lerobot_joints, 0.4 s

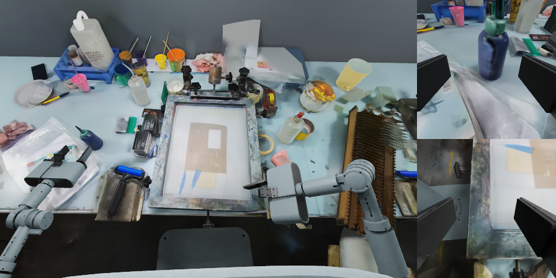R joints 112 -70 -99 -115 57 97 -58, 310 -151 166, 5 61 -79, 100 -8 0, 75. L joints -78 -78 90 -109 -8 14 -2, 544 509 91, 91 -6 -42, -6 -100 0, 88. Base. Head -2 61. Camera 171 -4 827, 49 -3 -87, -3 -100 1
{"right_j1.pos": 111.7, "right_j2.pos": -69.9, "right_j3.pos": -99.1, "right_j4.pos": -114.8, "right_j5.pos": 57.4, "right_j6.pos": 96.5, "right_j7.pos": -58.3, "right_grip.pos": 85, "left_j1.pos": -78.4, "left_j2.pos": -78.3, "left_j3.pos": 90.4, "left_j4.pos": -108.8, "left_j5.pos": -8.0, "left_j6.pos": 14.4, "left_j7.pos": -2.5, "left_grip.pos": 100, "forward.pos": 0.0, "left.pos": 0.0, "turn_left.pos": 0.0, "pan.pos": -1.9, "tilt.pos": 60.9}

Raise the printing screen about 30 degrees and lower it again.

{"right_j1.pos": 110.3, "right_j2.pos": -71.0, "right_j3.pos": -101.2, "right_j4.pos": -113.6, "right_j5.pos": 54.9, "right_j6.pos": 93.5, "right_j7.pos": -59.1, "right_grip.pos": 73, "left_j1.pos": -78.4, "left_j2.pos": -78.3, "left_j3.pos": 90.4, "left_j4.pos": -108.8, "left_j5.pos": -8.0, "left_j6.pos": 14.4, "left_j7.pos": -2.5, "left_grip.pos": 100, "forward.pos": -0.1, "left.pos": 0.1, "turn_left.pos": 0.0, "pan.pos": -1.9, "tilt.pos": 60.9}
